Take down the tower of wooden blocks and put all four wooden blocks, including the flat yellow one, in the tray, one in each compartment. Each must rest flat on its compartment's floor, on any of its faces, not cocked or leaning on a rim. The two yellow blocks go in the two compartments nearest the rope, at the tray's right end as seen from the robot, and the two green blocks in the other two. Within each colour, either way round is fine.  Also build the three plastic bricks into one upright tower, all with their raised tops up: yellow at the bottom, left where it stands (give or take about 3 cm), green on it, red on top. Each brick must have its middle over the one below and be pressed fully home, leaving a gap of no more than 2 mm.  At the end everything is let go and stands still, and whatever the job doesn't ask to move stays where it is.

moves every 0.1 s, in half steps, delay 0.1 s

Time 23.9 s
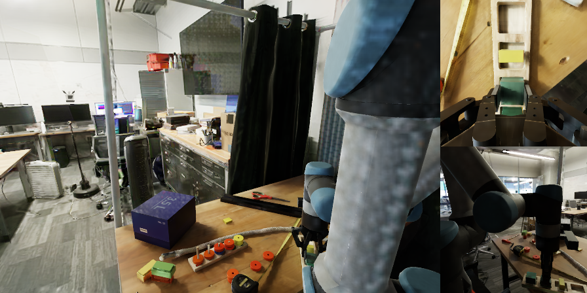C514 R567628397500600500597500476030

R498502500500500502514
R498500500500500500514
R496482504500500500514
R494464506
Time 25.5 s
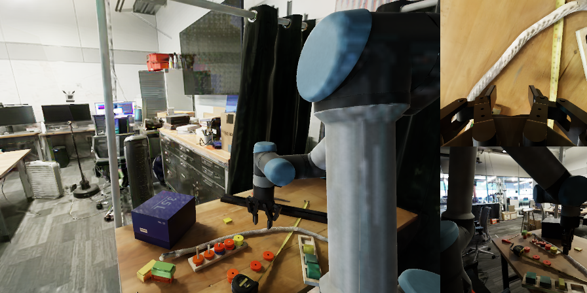C514 R531619430499600499580500440044

R351492630502550500500
R357494622500544500500
R376504605500532500500
R393512590500522500500
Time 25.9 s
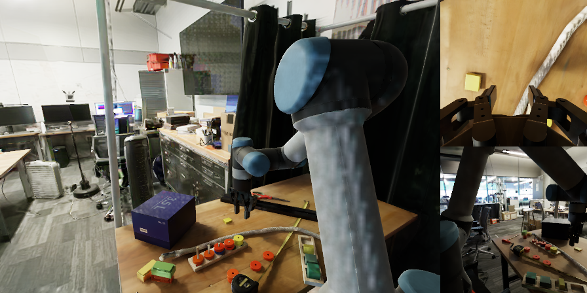C514 R516618444499600500567500426044

R420520566500512500500
R445524545
R466524526
R479524515
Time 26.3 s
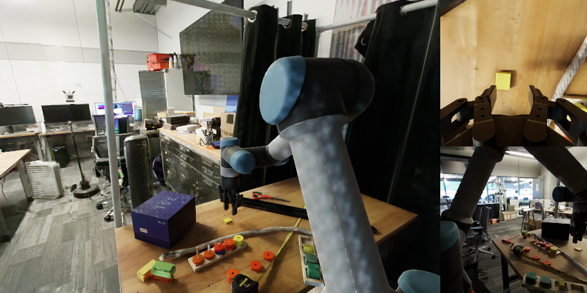C514 R504620454499600500560500420044

R488516507
R492510504
R494504502
R494502502
